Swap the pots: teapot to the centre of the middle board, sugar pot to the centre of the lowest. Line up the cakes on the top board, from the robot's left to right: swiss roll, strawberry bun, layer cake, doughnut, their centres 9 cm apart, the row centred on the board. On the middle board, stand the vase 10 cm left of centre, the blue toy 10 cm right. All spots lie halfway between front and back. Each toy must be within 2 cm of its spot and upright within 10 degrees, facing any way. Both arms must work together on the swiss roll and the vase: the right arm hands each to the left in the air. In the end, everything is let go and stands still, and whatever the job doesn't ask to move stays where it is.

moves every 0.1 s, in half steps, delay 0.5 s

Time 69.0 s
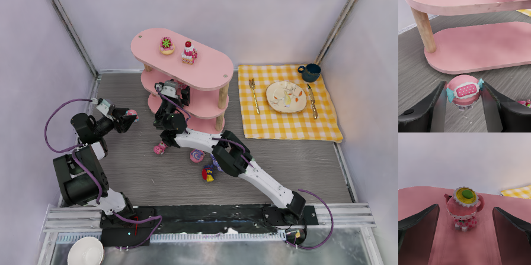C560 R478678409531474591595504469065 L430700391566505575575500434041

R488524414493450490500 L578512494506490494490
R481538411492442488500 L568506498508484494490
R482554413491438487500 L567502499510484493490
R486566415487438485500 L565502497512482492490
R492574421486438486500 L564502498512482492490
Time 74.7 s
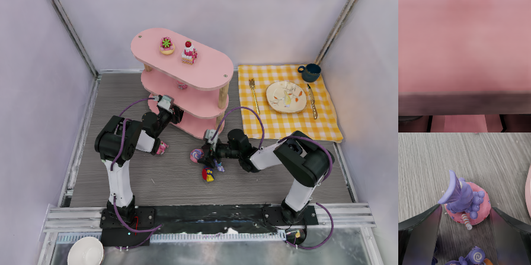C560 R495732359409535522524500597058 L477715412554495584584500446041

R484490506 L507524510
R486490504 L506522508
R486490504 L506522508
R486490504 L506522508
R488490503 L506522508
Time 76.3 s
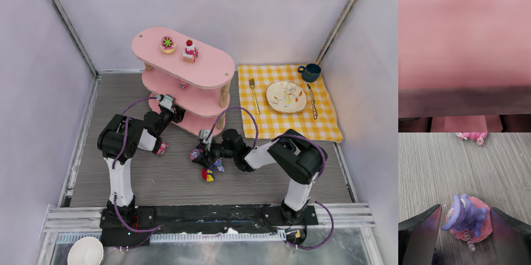C560 R490731359408533521522499598048 L479716413555495584584500445041

L494520499
L496512498
L496504498
L496500498
L496500498
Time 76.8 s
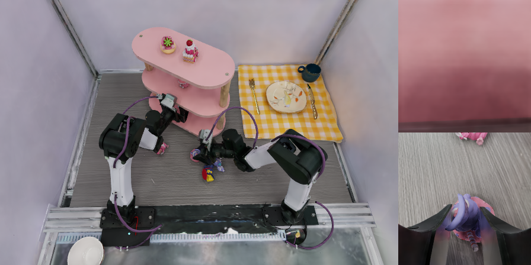C560 R490731359408533521522499597031 L480717415555496583584499445065

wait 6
R503470501 L492500488500500500505
R503440501 L487500480500500500505
R503412501 L483498471
R507388503502506503490 L479480466
R509382503502508503490 L474460465509502496500
R516398502498512501490 L473446463514502496500
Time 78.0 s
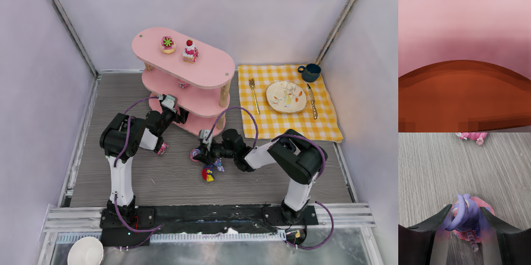C560 R490731359408533521522499597031 L480719414555498584584500445066

R519410499495514496490 L476440468516502494500
R521414498495516496490 L485444471516504494500
R522410497495516496490 L491450472514506496500
R521406495496516498490 L498458482512506497500
R523404494496516498490 L501462490512506497500
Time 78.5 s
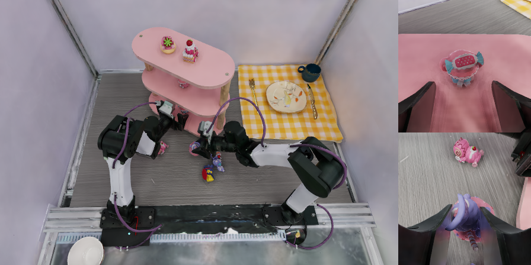C560 R490712360407530523523497597031 L475724407553505584585498447070

R523406494494516499490 L505464497512506497500
R524408493494518499490 L505466497511506498500
R526410492494518499490 L503468498511504498500
R529408493496518498490 L503468498511504498500
R529408493497518499490 L503472498509504496500
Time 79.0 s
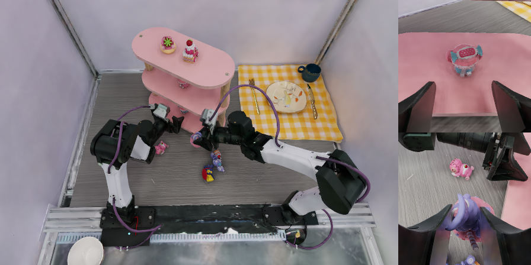C560 R492695361410530530531498595031 L472720403553502585585498447070

R532406493497518499490 L502480499506502498500
R530406492497518499490 L502492499
R533406492497518499490
R534406494498520501490
R536408493498520501490
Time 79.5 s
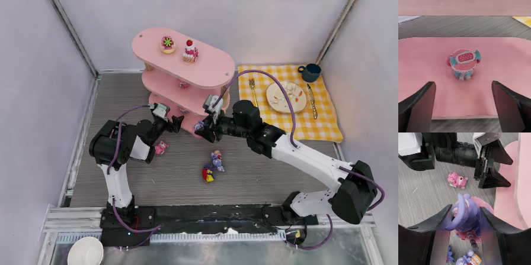C560 R495677361412530538539499592031 L472717403554499584584499446070

R537408497498520501490
R536406500498520501490
R537408504498522501490
R532422519497524499490
R530438533495524496490
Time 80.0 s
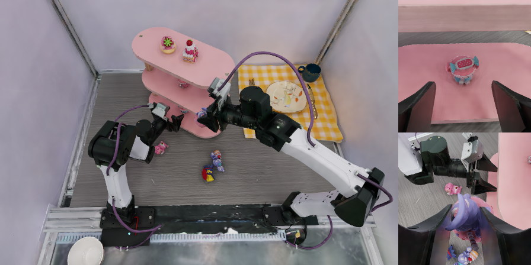C560 R498658362416528546547499588031 L472716403555497584584500445070

R529446543495524496490
R530458562495526496490
R532466577495528496490
R532472587496528498490
R526488593495526496490
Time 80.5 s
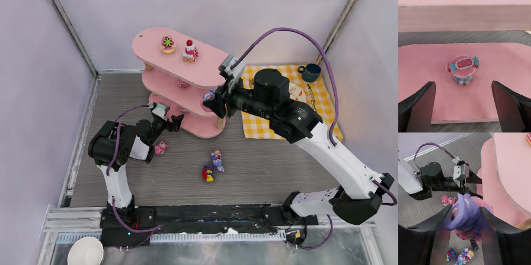C560 R503637363419523555556499583031 L472716403555497584584500445070

R523502595495524496490
R521508589495522496490
R519506567498518497490
R517506554499516498490
R517502544500514500490
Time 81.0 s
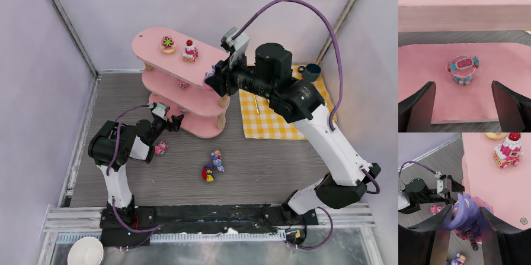C560 R505628376427524564566499575031 L472716403555497584584500445070

R517500544501514502490
R518500545501514502490
R515502540500512500490
R513496534501510502490
R515492529501510502490
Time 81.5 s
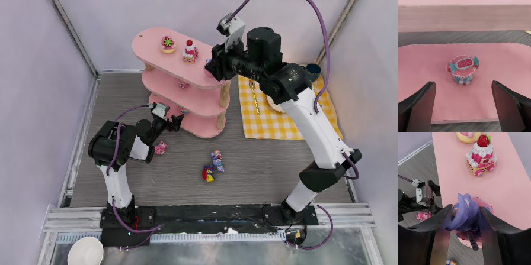C560 R505631389433528569572500570031 L472716403555497584584500445070

R517494525501510502490
R517496525501510502490
R518500527501510502490
R516498523501510502490
R515494519503508501490
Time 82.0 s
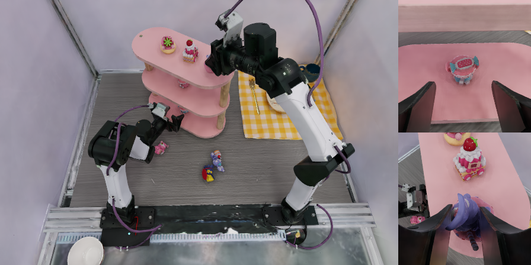C560 R506633395436529571574500567031 L472716403555497584584500445070

R513490513504508502490
R514488510504506502490
R516488509504506502490
R516488509504506502490
R513488508504506502490
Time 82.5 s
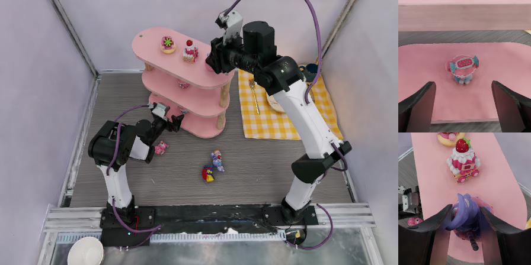C560 R506634397437530572575500566031 L472716403555498584584500445070

R509488506
R504488502
R502488499
R502490499
R501492497
R501492497
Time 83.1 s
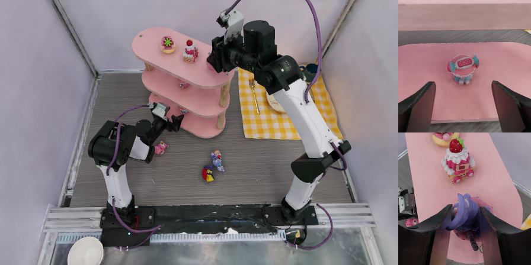C560 R507634399439530573577500564031 L472716403555498584584500445070

R502494496
R502496496
R502496496
R502496496
R502496496
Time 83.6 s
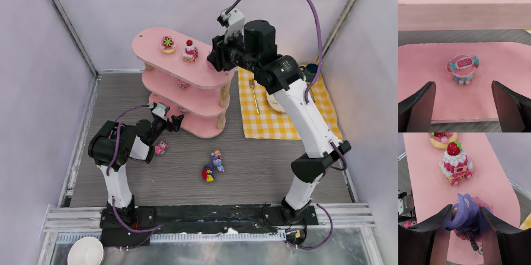C560 R507633399439528574577500563031 L472716403555498584584500445070

R502496496
R502496496
R502496496
R502498496
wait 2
R498504501
R497508502
R497508502
R491526511494500494490 L508512516497500502500
R485542520492500491490 L517522529495498503500
